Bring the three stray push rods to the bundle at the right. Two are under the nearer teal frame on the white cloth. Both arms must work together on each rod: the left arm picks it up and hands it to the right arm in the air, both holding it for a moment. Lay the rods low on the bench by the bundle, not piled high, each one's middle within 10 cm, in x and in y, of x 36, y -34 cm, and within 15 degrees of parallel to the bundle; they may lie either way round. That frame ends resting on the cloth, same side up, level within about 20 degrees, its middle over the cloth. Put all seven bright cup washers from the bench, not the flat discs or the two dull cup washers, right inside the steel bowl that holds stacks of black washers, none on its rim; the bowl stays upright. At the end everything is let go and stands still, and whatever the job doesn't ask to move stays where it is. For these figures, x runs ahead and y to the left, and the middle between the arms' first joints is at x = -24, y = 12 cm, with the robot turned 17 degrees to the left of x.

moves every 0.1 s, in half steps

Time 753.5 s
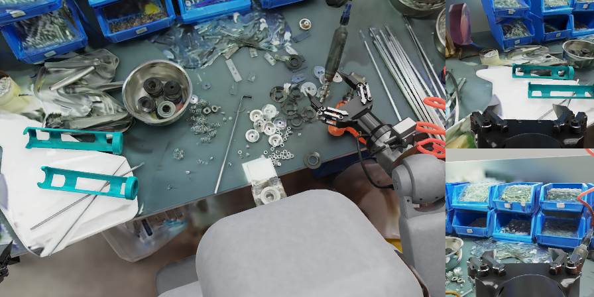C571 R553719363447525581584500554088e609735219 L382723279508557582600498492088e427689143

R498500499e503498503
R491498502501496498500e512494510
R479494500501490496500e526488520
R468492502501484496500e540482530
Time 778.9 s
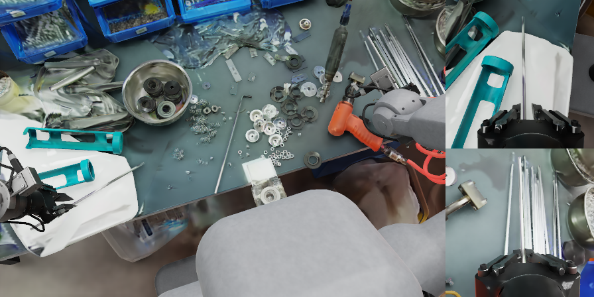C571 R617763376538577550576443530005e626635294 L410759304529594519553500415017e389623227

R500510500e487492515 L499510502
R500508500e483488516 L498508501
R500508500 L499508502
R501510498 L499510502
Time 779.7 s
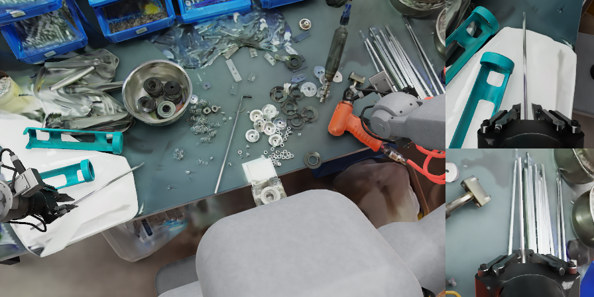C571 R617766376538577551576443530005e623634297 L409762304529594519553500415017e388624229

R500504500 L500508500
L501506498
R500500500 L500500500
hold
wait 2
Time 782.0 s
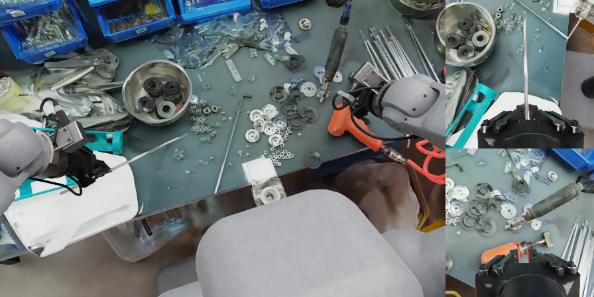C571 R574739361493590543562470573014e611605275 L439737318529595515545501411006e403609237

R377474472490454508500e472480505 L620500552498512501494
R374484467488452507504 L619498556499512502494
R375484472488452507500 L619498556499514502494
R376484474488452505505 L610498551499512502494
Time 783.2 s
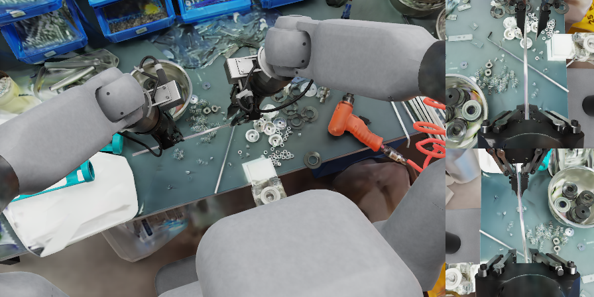C571 R501730341468594491472499596020e581603301 L476736335529595511533501406006e421607265

R457494498498484499505
R482496499500494500500
R493498502
hold
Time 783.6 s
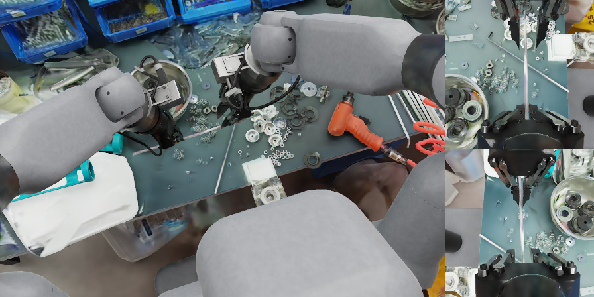C571 R497729341469594489467500595023e577603303 L476736335529595511533501406006e421607265

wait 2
R494510500
R492518500
R491530495
R487536494498498499500
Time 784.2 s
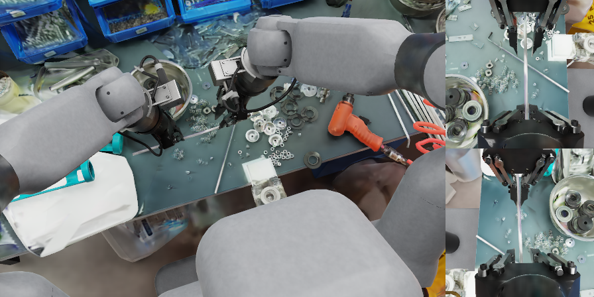C571 R496733341469594490468500595023e575604306 L476736336529595511533501406006e421607265

R488534492498496499495
R488528497500498500495
R494514498500500500477
R499506498500500500480
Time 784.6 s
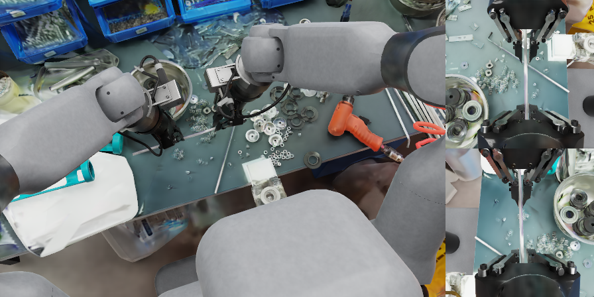C571 R494738341469595489467500594008e572606309 L476736336529595511533501406006e421607265

R500500500500500500489
R500500500500500500495
R500500500500500500495
R500500500500500500495
L501498498500502500514
L501498498500502500513
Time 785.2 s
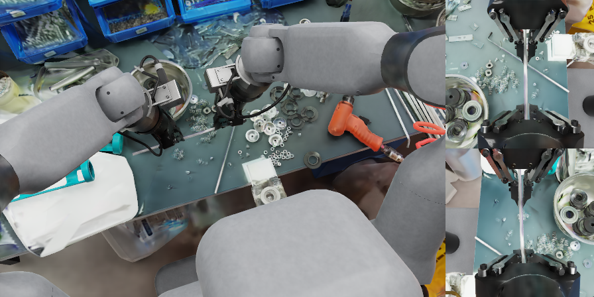C571 R494738341469594489467500594005e572606309 L477736335529595511533501406011e421608265

L500500500500502500511
hold
hold
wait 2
L494486498
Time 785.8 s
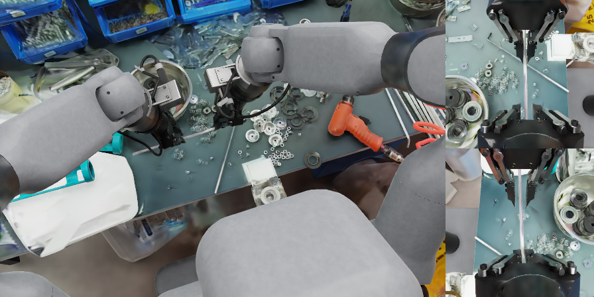C571 R494738341469595489467500594005e573606308 L477736335529595510532500405017e421607265

L490472497
R512498503501504502495 L497462497500484500500
R525498507501510504495 L505464495500468500500
R558494516504522507495 L529496492502460499500
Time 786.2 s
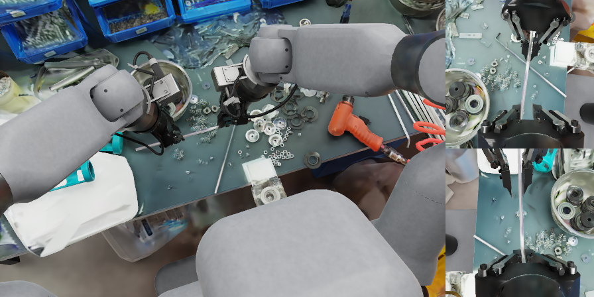C571 R498737342466594492472498596005e578606306 L477730335527595516547501412017e422604261

R581490520506532508495 L544526491502454499500e542482507
R608488524508542510495 L551544481498452499500e558484524
R619486527509546513495 L545544486499452502500
R626486526511548511495 L547546486500452500500
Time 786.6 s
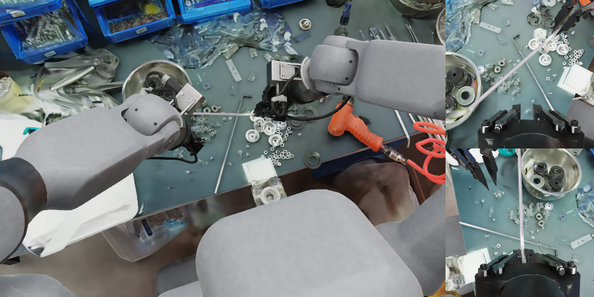C571 R520734349460591510503490599005e599606293 L487737335521594526577501436017e431602265

R625486528512548510495 L550552485498452499500
R623488528512548510495e589520402 L550564485498454499500e529538568
R624488530514550508495e571518401 L552576485500454500500e518560586
R619490527515552504495 L549588480497464497500
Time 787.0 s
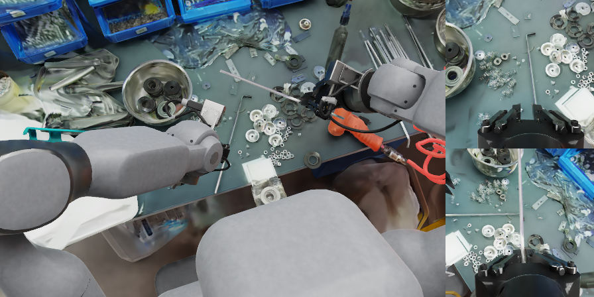C571 R546732357463586534538481590005e615609274 L496750334511594533594501466017e437610278

R617490526514552502495 L540592482496476499500
R614494523512552501495 L526572489497486497500e466602571
R613494525513552499495 L520550489
R608496522511552497495 L507522498
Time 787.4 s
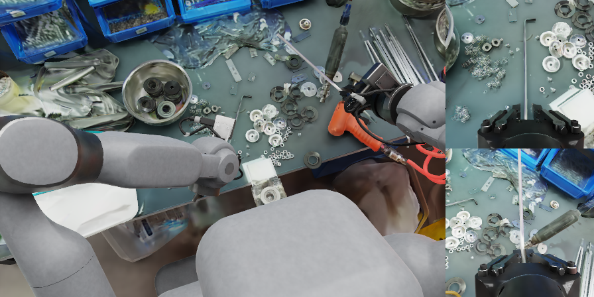C571 R570730363480582554569473567005e618609263 L500762332509594533596500474017e433626291

R606496523511552497495 L501508498e465542513
R606498523510550494495 Le454550510
R606500523508552492495 L505502495
R602518522505546489495 L503502497
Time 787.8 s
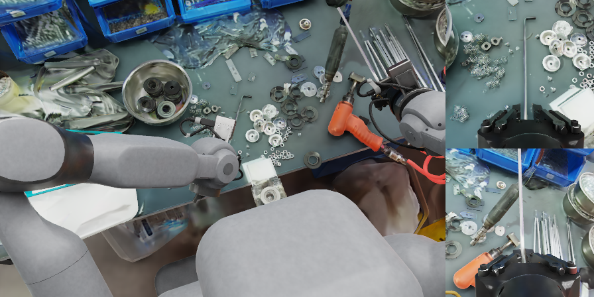C571 R592730368507578562587465535005e618609263 L500763332509594533597500474017e428632292

R599534525500540485495 Le467542505
R579558522494524484495e503524580 Le454556508
R556572522488508482495e501532587 L505502495
R545584517486502482495
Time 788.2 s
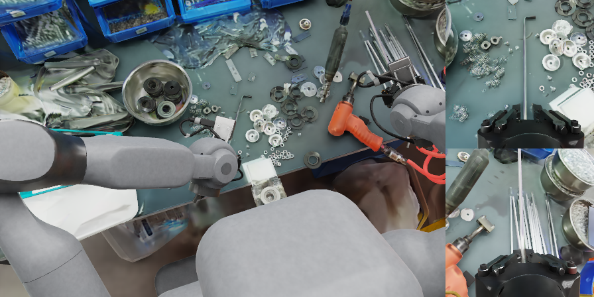C571 R607743372525579556587456524005e620615278 L500763331509594532597500474017e423637293

R539584517486498482495 Le462556504
R536584514486498482495 Le453570506
R535580516489498480495 L503502497
R526562511492498485495
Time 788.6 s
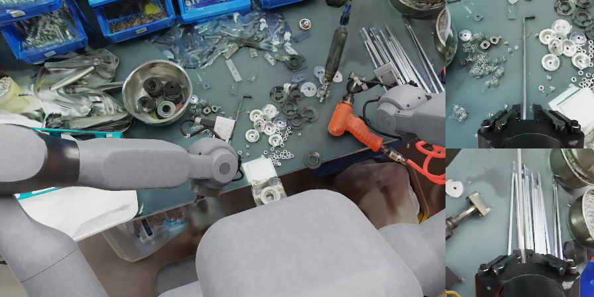C571 R614759374534580549580448530005e621626293 L501763331509594532597499474017e419643293

R519544507494500492495e488524544 L497498503e468558502
R510518507e487506525 L497498503e468558502
R505504504 L501502498
L497498503
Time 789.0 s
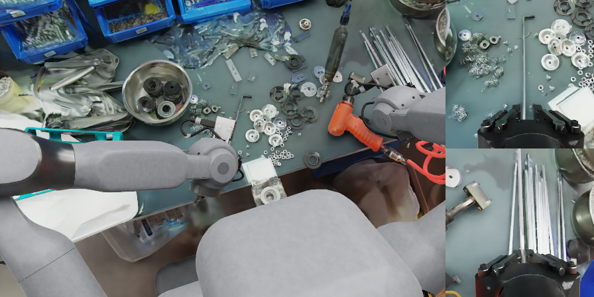C571 R616763375536580547578446531005e620628297 L501763331509594532597499474017e416648293

L495498505
L497500503
hold
hold
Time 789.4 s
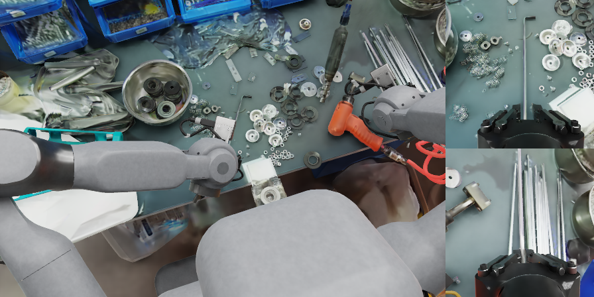C571 R616763375536580548579446531005e620628297 L500763331509594533597500474017e415650293

hold
hold
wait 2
R500504500 L500504500
R500508500 L500508500499502502500
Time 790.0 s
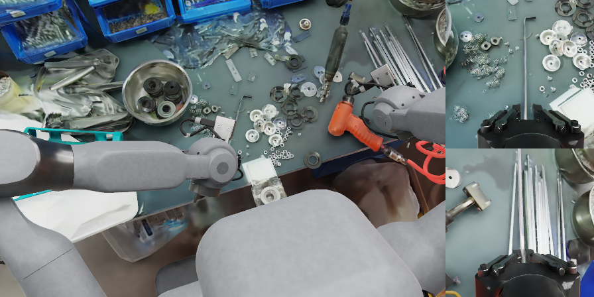C571 R615763375536580548579446531005e620629298 L500763332509594533596500474017e415651293

R500512500 L501510498499504502500e489534503
R502508501 L501508498e484542500
R501506502 L503508497
R501506502 L502508499
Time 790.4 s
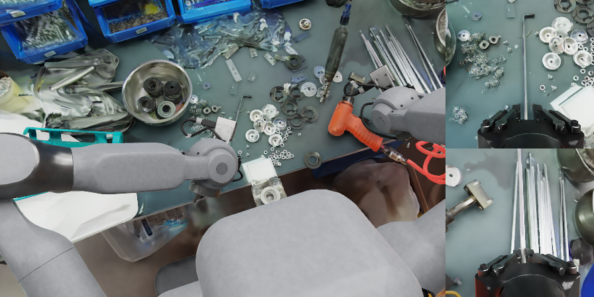C571 R615765375536580547579446531005e620630298 L500765332509594532596501472017e413656294

R500508500 L500508500
R500506500 L501510498e490532499
R500504500 L502510499e488538499
R501504502 L503510497
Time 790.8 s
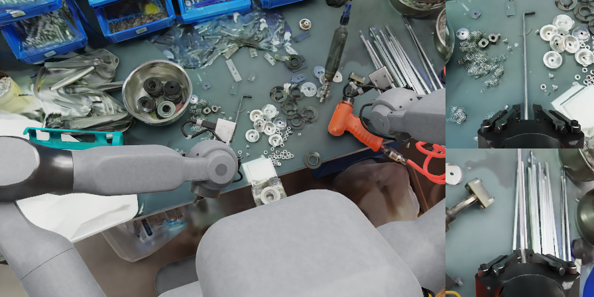C571 R615766375536580547579446531005e620631299 L500767332509594532596501472017e412661294

L502506499
L500506500
L500508500e492524498
L501510498e492530498
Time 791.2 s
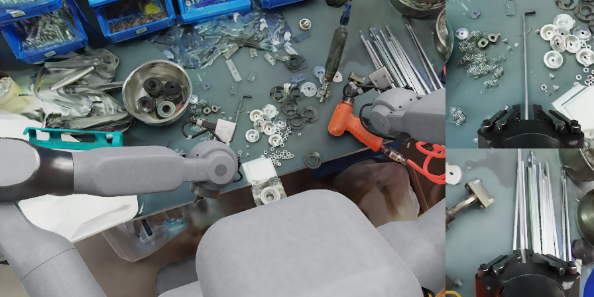C571 R615766375536580548579446531005e620631299 L500767332509594533596501472017e411663294

L503510497
L500500500
L500500500500500500500
hold
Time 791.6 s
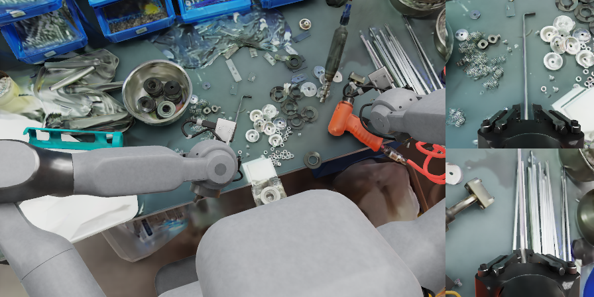C571 R615766375536580548579446531005e620631299 L500767333509594533596501472017e411665294

hold
R500500500500500500514 L501502498500500500482
R500498500500500500509 L501502498500500500482
R500498500500500500507 L501502498500500500489
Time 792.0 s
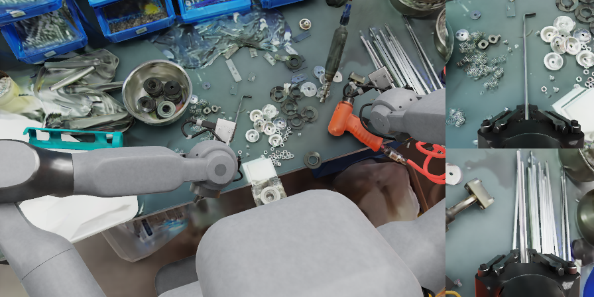C571 R615766376536580548579446530014e620631299 L500767333509594534596501472006e411665294

L501502498500500500495
L501502498500500500495
L501502498500500500495
R497486495 L501486498
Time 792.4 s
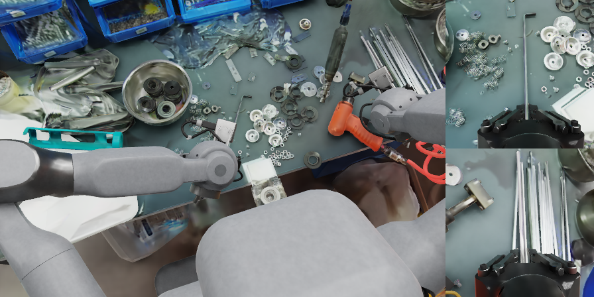C571 R616766375536580548579446530014e620630298 L500767332509594534596501473006e410664293

R492472490 L501468498
R470444479499494504500 L501424502
R452424470496488507500 L500390508
R421420470494476513500 L492374514504512499495
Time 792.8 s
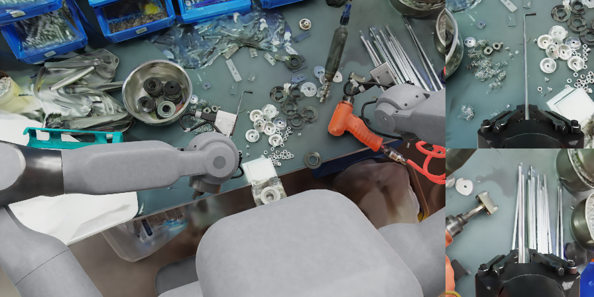C571 R608754372530582549578450537014e617620290 L500753331509594532596501470006e408656290

R401430466493466519500 L482374514502526499495
R392438464491462518500e463428432 L465406515502538499495
R392442464491462516500e458436441 L456438517502546499495
R387452465492458512500 L449470513500548500495e531304409
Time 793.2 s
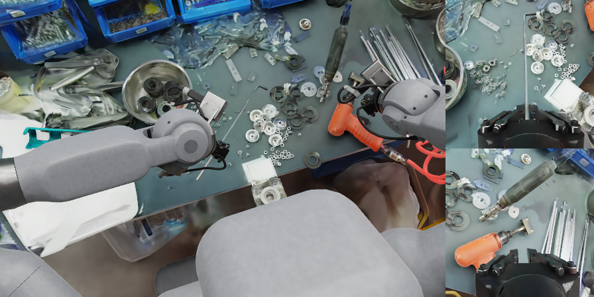C571 R586741365506587548570462561014e611607278 L496738332521594527583498444006e402641279

R383462464493458509500 L431478518500552506495e566296412
R377470466494456507500 L419486517500558508495e556354426
R375476465497452503500 L409488514500562508495e524418442
R377482466499452502500 L410490510498562508495e505456458
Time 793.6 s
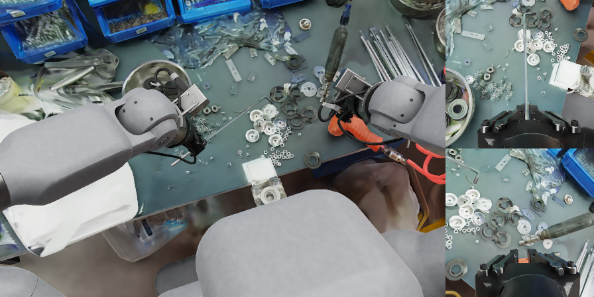C571 R561735358487589544548466581014e608603274 L487737334527594518556500417006e409619268

R373486463498452501500e475488516 L419492509498558506495
R373488463498452501505e470488525 L442492513499540504495
R375488463498452499505 L469492514499522502495e533468495
R376488461498452499506 L489494509502510501495e546458498
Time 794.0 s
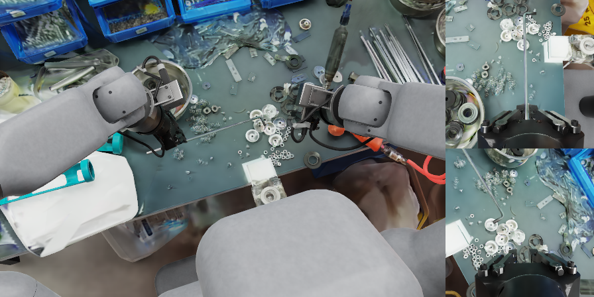C571 R535732351473589536517468593018e602601279 L478736335529595509532499405006e410616266

R375488463498450499500 L487494509
R377486466500452500500 L495496505
R376486468500452500500 L501496502e528478497
R390488470498456499500 L503494503e532474498
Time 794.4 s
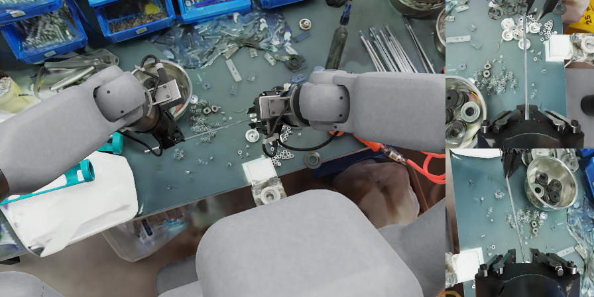C571 R510730343463590524484469594020e593599287 L477736335529595510532500405006e415612266

R405490476498464499500 L497496503
R433492486499476502500
R457494490500484500500
R481498495500492500500 Le521486500
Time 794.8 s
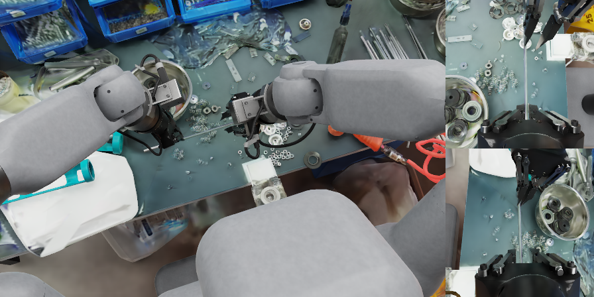C571 R498728340459590517469469590020e586599292 L477736335529595510532500405006e416610265

R492498500 Le521486500
hold
hold
hold
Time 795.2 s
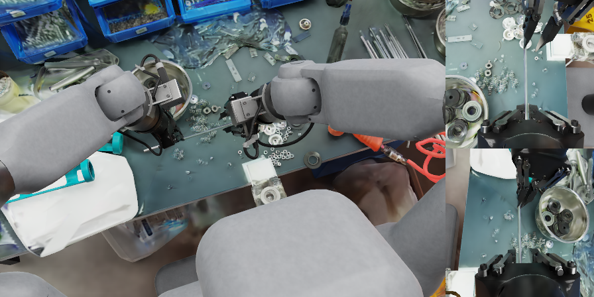C571 R498728340459590517469469590020e586599292 L477736335529595510532500405006e418609265

hold
hold
hold
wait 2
R498510501
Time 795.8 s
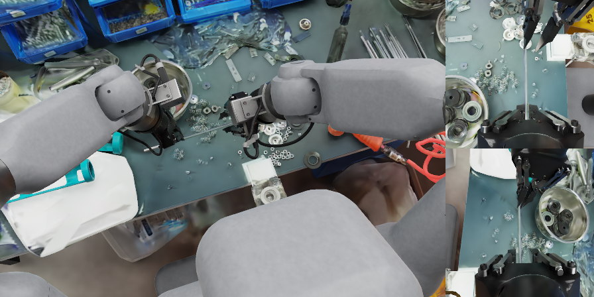C571 R498728340459590517469469590020e586599293 L477736335529595510532501405006e419609265

R493520502
R486532505
R482536505
R485532502
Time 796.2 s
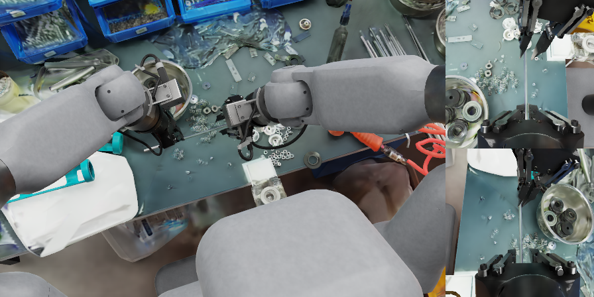C571 R496735341459590517469469590020e582601298 L477736335529595510532500405006e419609265

R487526503
R491514502500502500479
R496504501500502500479
R498498499500500500488
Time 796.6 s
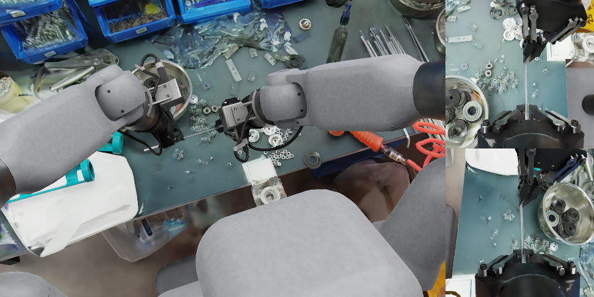C571 R494737341459590517469469590005e580602301 L477735335529595510532501405006e419609265

R498498499500500500495
R498500499500500500495
R498500499500500500495
R499498502 L500500500500500500514
R499498502 L500500500500500500513
R500500500 L500500500500500500511
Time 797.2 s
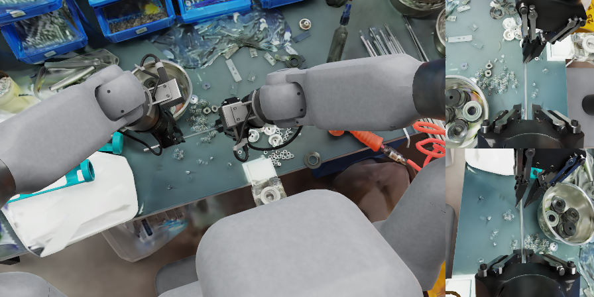C571 R494737341459590517469469590005e580602301 L477736335529595510532501405016e419609265

hold
hold
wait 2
L494486498
L490472497
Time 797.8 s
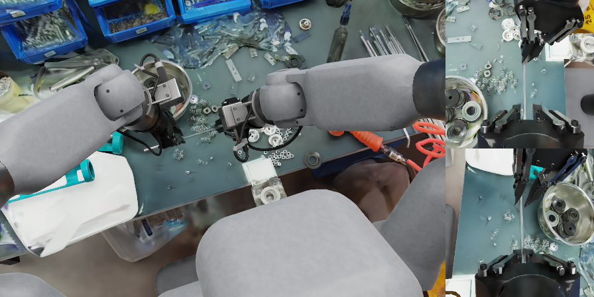C571 R494737341459590517469469590005e580602301 L476734335529595510532500405017e418608263

R512498503499504502495 L462452487501498498500
R525496507498510501495 L439440475503494497500
R558494516495522503495 L412458459504488493511e458480397
R583490523495530505495 L398482441505488491511e447494390
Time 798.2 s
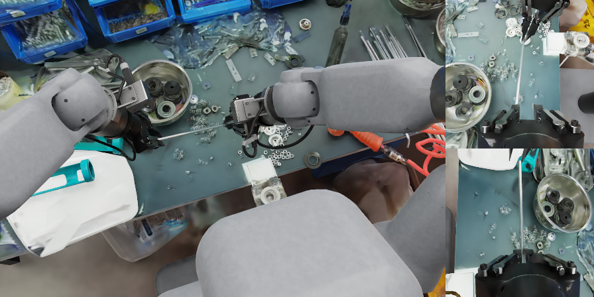C571 R502736344459589519480470593005e587603297 L463725329532594513536501407023e411605248

R608488528493538509495 L384498431502486492514
R620486531493544510495 L388496432503486490509
R626488533493546510495 L391494435505486491512
R624486532493546509495 L391494437505484489508
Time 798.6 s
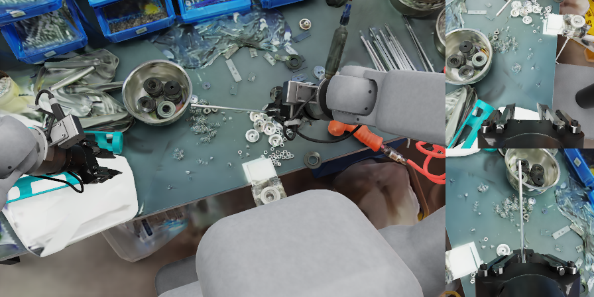C571 R526733351460587528511474596005e604605284 L440724315536591518544500410038e399610224

R626486533495548509495 L400494441505486489511
R626486533499550510495 L405496447505488491507
R624490532504552507495 L432496462504490495507
R622492532505552505495 L454496479503492497500
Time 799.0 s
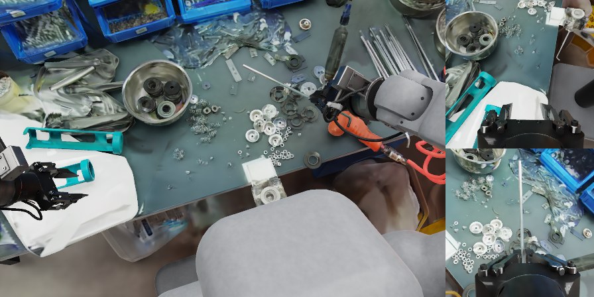C571 R552730358467585542547475585005e613606270 L424723305540589523551500414048e395617206

R617494526505552504495 L480498490
R617494528508554502495 L490500499
R612496523509552498495
R610500522509550496495
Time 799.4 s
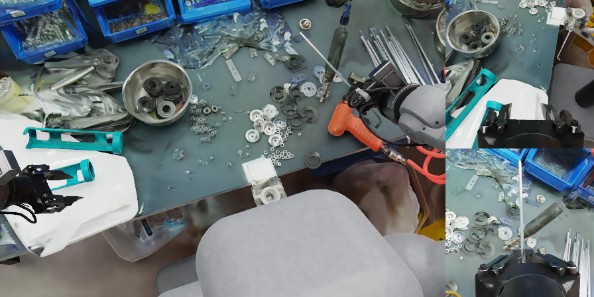C571 R576729364486581557575471559005e615606262 L423723304540588524551500414049e395618204

R606500521508550494495
R604500521508552494495
R600518521503546490495
R599536523499540487495
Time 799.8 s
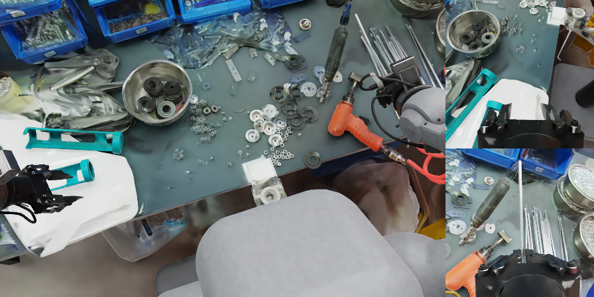C571 R597731369513578561589464528005e616608266 L423723305540588524551500414049e395618204

R577558523494524484495
R552576521488510482495
R537586516484502483495
R533584517484498483495
